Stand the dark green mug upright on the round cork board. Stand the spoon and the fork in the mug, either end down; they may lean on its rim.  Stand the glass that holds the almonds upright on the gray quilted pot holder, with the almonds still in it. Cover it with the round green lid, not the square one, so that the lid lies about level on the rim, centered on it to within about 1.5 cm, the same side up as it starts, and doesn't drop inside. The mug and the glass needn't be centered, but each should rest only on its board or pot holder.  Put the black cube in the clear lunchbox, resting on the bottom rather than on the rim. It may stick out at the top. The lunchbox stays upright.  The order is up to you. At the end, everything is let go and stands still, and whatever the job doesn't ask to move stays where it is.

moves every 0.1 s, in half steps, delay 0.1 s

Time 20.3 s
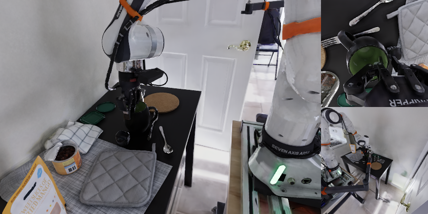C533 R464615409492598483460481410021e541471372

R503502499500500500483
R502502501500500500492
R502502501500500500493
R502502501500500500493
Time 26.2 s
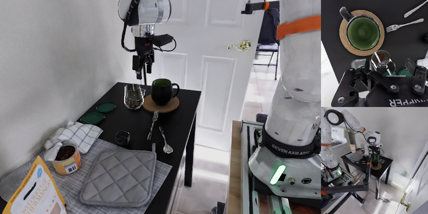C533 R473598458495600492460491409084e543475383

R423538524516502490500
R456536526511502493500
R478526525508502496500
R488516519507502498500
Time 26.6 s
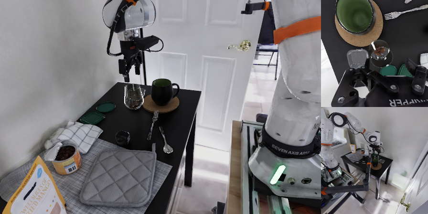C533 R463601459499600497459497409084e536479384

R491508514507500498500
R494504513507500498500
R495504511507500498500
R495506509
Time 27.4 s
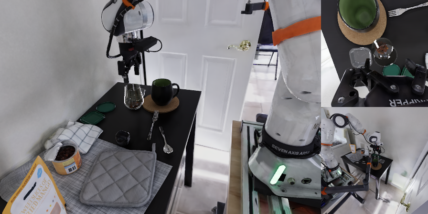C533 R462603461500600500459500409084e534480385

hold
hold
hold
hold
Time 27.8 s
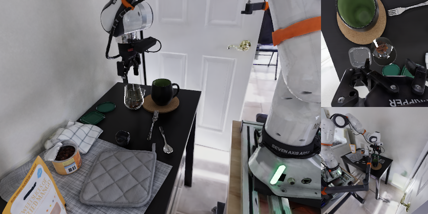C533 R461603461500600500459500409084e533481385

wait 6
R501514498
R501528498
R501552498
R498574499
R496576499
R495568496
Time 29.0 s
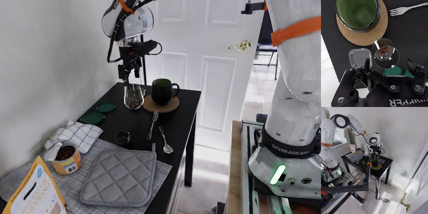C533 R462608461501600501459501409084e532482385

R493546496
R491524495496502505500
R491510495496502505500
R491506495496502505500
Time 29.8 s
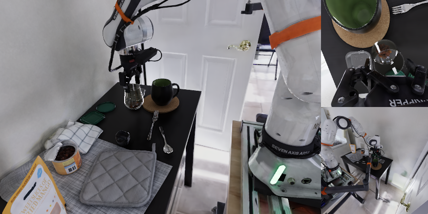C533 R462614461501600501458502409084e529485387

R500504500
R501504503
hold
hold
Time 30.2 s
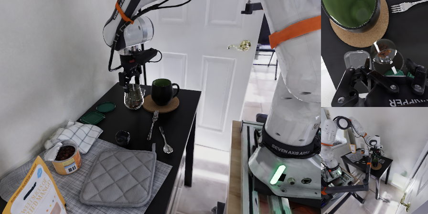C533 R461615461500600500458500409084e529485387

hold
hold
hold
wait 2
R500500500500500500460
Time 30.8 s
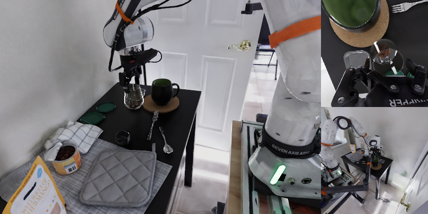C533 R461615461500600500459500409084e529485387

R500500500500500500460
R500500500500500500460
R500500500500500500460
R500500500500500500460
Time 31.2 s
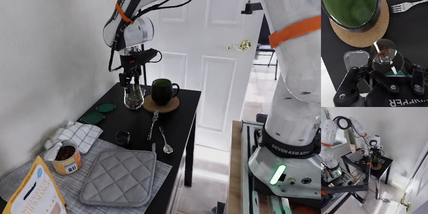C533 R461615461500600500459500409074e529485387

R500500500500500500460
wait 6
R500480494
R500462487
R500432454
R501402423
R507392370
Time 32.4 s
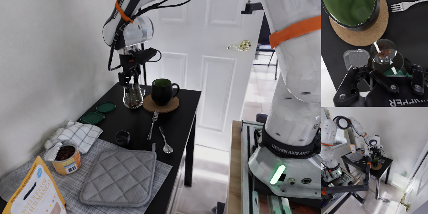C533 R460613460499600500460500409074e531484386

R517394329
R529418304499504496490
R537440294500504494490
R541460293502504494490
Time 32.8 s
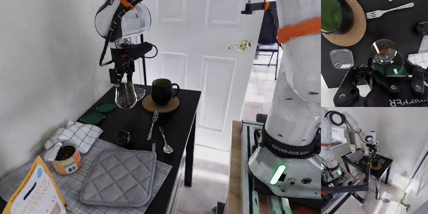C533 R457602438498600499460498408074e538475376

R539472299
R533478305
R531480311
R528482314
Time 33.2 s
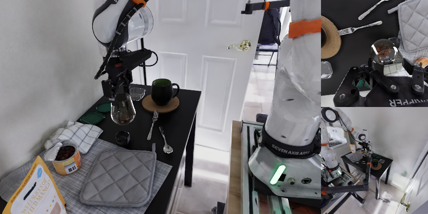C533 R458600408501600498460498409074e546468367

R527482318
R526488322
R522494327506502502490
R521518358506502502490
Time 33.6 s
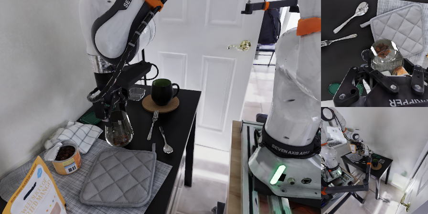C533 R459600379501600498460498409074e552465360

R518540388506502502490
R518552436506504502490
R513556473506504502490
R506548495506504500490
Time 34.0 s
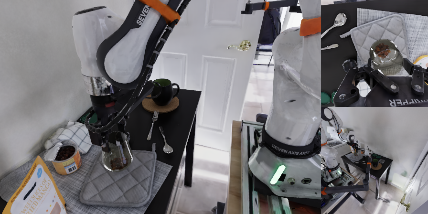C533 R461606360500600498460498408074e551465357

R503538505
R501520504
R499506504
R499498504
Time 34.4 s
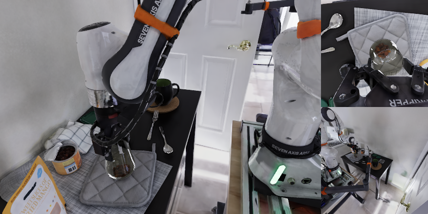C533 R462612360500600498459498409074e547467357

R499498504
R499498504
R499498504
R499498504
R499498504
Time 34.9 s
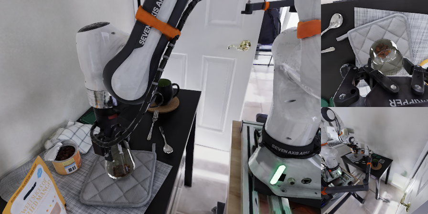C533 R462612360500600499459500409074e547467357

R499498504
R499498504
hold
hold
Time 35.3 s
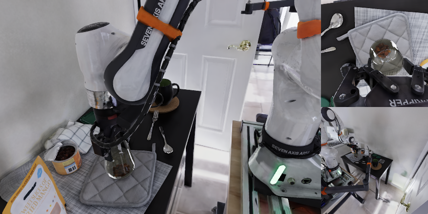C533 R461612360500600500458500409074e547467357

hold
hold
hold
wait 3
R501498496500498500514
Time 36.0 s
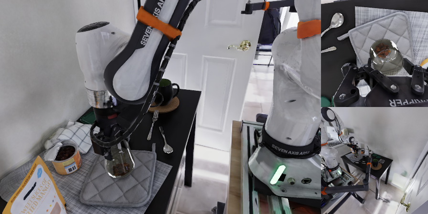C533 R461612361500600500458500409074e547467357

R501498496500498500510
R501498496498498499510
R503500499498498499505
R504500499
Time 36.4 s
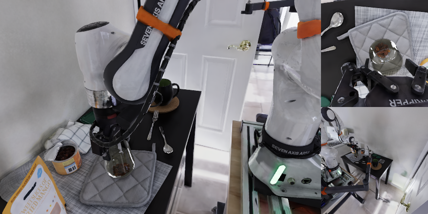C533 R461612360500600501458500409084e547467357

R504500499
R504500499
R504500499
R504500499
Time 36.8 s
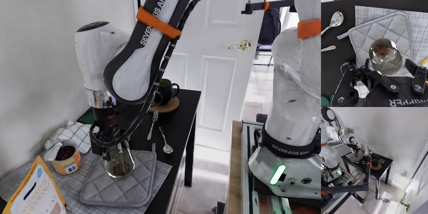C533 R461612360500600501459500409084e547467357

R504500499
R504500499
R504482501
R506464502
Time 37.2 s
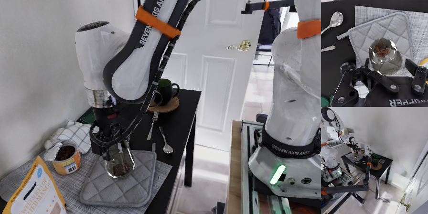C533 R461612360500600500459500409084e548467357

R501432530
R495404555
R491412602
R490430635
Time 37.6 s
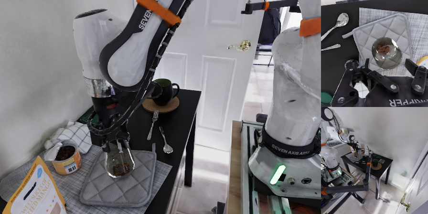C533 R461604364501600500459500409084e552465357

R489488650
R487538649
R485582623
R477610602
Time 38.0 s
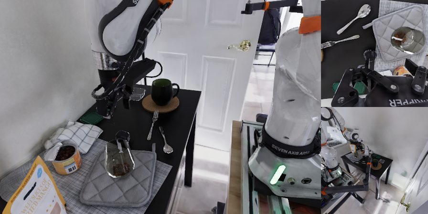C533 R462599386500600499459499409084e554465361

R471606573
R471592552
R472560531
R473532519
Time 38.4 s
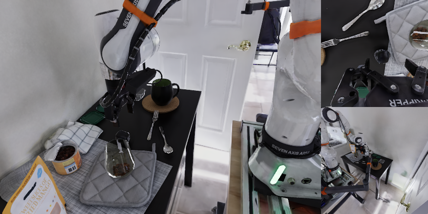C533 R462612396502600499459500409084e544469365

R476514511
R481506509
R483506507
R485508508
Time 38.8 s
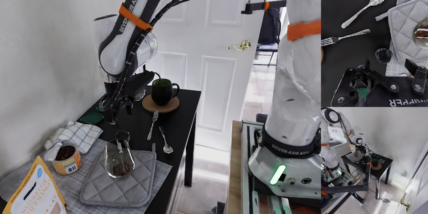C533 R460614397502600499459500409084e541471366

R487510507
R490510505
R493508502
R496504499
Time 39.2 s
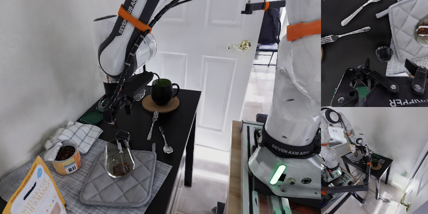C533 R459614398500600500459500409084e540471366

hold
hold
hold
hold
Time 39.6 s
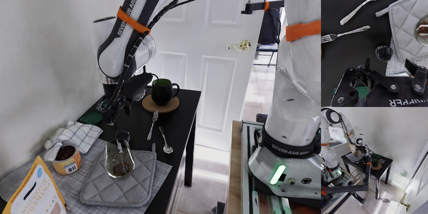C533 R458615398500600500459500409084e539472367

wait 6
R499508497500502500494
R497518495500502500494
R494542494
R490566491
R492580493
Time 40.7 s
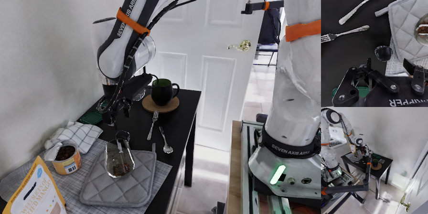C533 R458617397500600500459500409077e538472367

R495584496
R494570500
R492554504
R490534505
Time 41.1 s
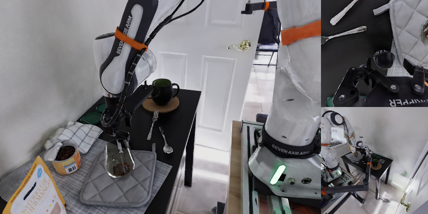C533 R458627396500600500459500409077e532476368

R491520503
R491512503
R493508502
R493508502
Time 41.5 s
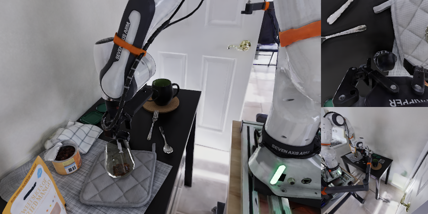C533 R458629397500600500458500409077e530478369

R496508501
R496508501
R496508501
R497506501
hold
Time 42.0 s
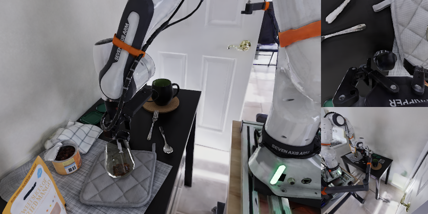C533 R457630397500600500458500409077e529478369

hold
hold
hold
hold
R502498501502498501460
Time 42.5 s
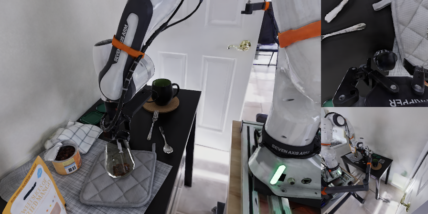C533 R457630397500600500458500409077e529479369

R502498501502498501460
R502498501500498500460
R503498499500500500460
R503498499500500500460
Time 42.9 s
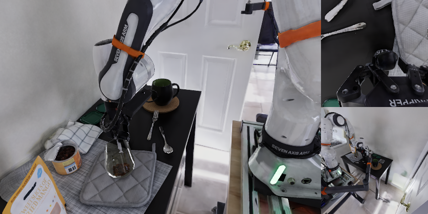C533 R457630397500600500459500409053e529479369

R503498497500500500460
R504500495500500500460
R504500495500500500460
R504500495500500500460
